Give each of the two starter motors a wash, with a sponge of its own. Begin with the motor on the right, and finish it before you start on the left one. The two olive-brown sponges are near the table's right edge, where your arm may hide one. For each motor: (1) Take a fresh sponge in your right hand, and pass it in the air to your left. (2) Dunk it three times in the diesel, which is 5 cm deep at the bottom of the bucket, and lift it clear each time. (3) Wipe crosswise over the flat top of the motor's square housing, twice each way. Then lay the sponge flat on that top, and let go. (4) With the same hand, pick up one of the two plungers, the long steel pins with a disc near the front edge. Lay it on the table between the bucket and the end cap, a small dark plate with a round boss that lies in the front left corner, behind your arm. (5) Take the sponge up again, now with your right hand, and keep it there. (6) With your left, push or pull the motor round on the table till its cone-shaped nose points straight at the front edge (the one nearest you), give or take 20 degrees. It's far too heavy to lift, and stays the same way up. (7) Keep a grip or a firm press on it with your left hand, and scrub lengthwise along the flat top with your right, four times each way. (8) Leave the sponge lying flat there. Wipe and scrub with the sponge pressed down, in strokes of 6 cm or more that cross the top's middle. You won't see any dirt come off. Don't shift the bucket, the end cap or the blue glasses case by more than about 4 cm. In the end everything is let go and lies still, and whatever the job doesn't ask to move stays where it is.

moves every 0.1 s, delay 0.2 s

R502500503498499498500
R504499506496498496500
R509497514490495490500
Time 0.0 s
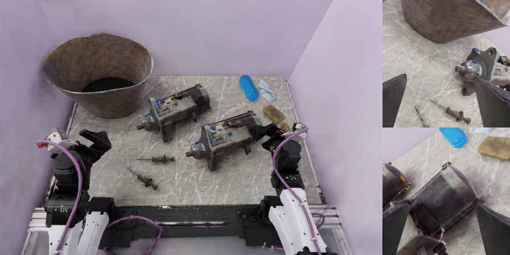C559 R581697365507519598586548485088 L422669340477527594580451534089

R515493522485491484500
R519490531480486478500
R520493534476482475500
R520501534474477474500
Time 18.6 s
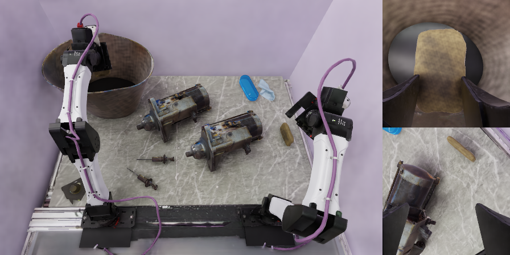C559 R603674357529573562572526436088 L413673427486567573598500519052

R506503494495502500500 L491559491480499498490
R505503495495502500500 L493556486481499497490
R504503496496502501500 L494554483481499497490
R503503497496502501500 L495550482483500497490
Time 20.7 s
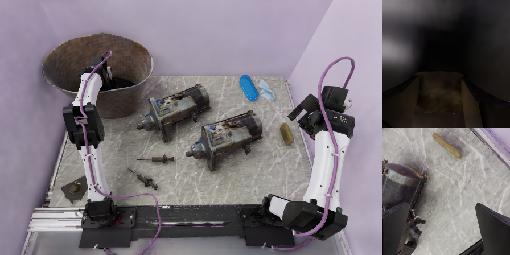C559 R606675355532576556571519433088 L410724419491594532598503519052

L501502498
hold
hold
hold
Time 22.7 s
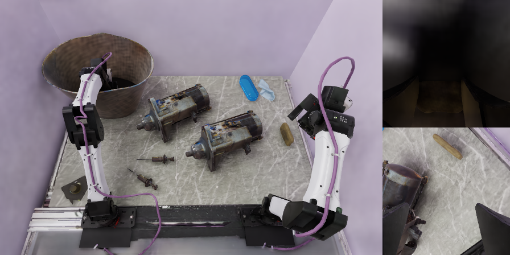C559 R606675355532576556571520433088 L411725417492595529598503518052

L497463515510499502490
L496446521514499503490
L496438523515499503490
L496440519514499503490
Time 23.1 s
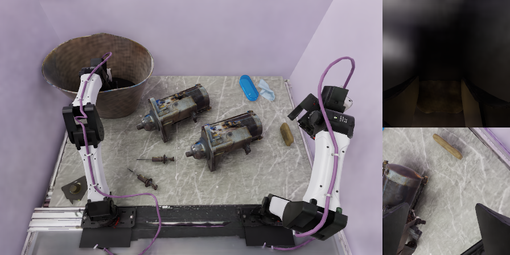C559 R606675355532576556571520433088 L411723418492595531598503518052

L498466507507499502490
L500491496501499501490
L501515488495499500490
L502531484492499499490
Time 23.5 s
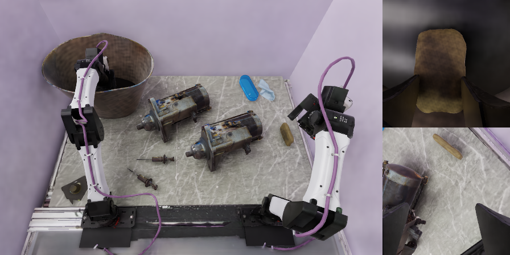C559 R606675355532576556571520433088 L410712424490591541598502518052

L502528487494499499490
L501522494497499500490
L500509501
L499500505
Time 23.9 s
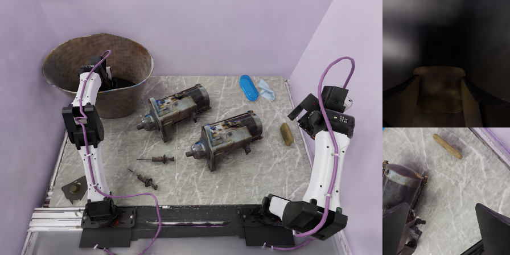C559 R606675355532576556571520433088 L411725417492595529598503518052

L499493505503499501490
L499488507504499501490
L498473511507499501490
L497460516510499502490
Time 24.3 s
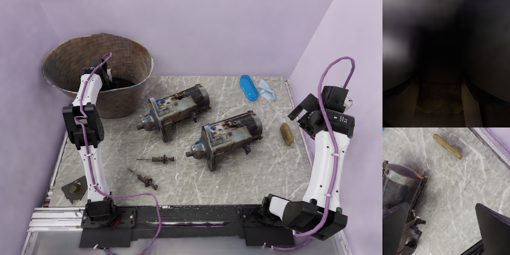C559 R606675355532576556571520433088 L411725417492595530598503518052

L497441521515499503490
L496427523518499504490
L496419519521499505490
L497409517524499505490
L499398512527499506490
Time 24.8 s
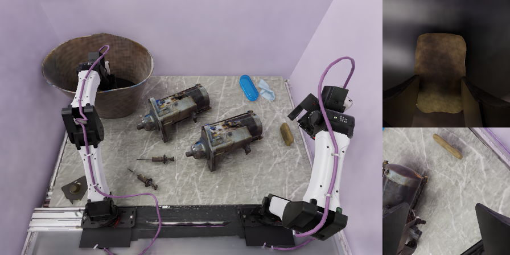C559 R606675355532576556571520433088 L410714423490591540598502518052

L499386511531499507490
L501377507534499508490
L503374503535499508490
L511381496533500508490
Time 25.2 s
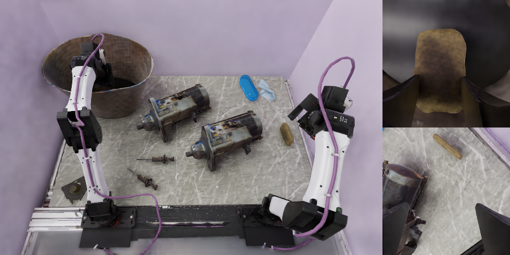C559 R606675355532576556571520433088 L410694424488583555598502519052

L519391491530502508490
L533410484525506507490
L544425479520509506490
L558444472514512505490
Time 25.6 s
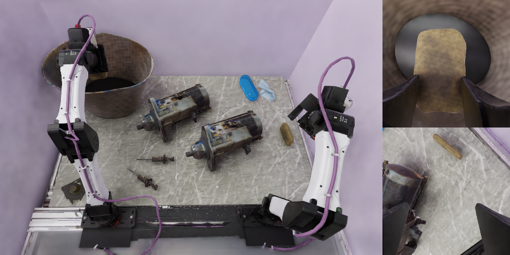C559 R606675355532576556571520433088 L412668422485567572598502518053

L568453468511515505490
L575464464508517504490
L578468460507519504490
L577474458506518504490
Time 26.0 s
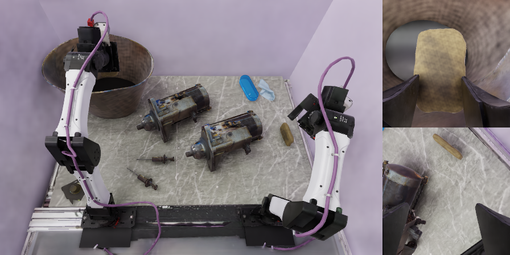C559 R606675355532576556571520433088 L434657413496561579600505501053

L575479456505518504490
L574484455504518504490
L573488456504517504490
L571491456504517504490
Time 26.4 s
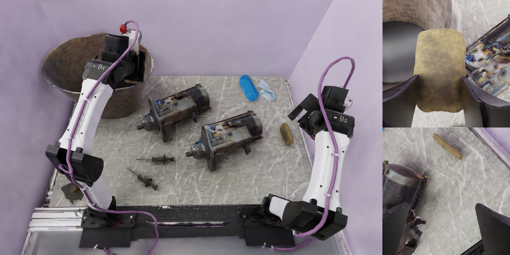C559 R606675355532576556571520433088 L457655402511561579598508481053

L571493456504517504490
L570493457504517504490
L570493458504516503490
L570496459504516503490
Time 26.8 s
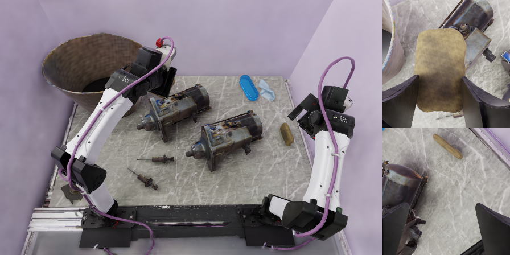C559 R606675355532576556571520433088 L486657387527563573589512456053

L571500462504516503490
L573504465504516503490
L574504466505516502490
L574503467506516501490
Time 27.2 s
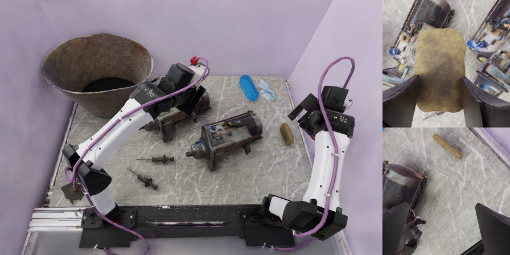C559 R606675355532576556571520433088 L507661374538565566578515440053

L575502467506516500490
L577501468507516498490
L579502468507516498490
L573508470507515497490
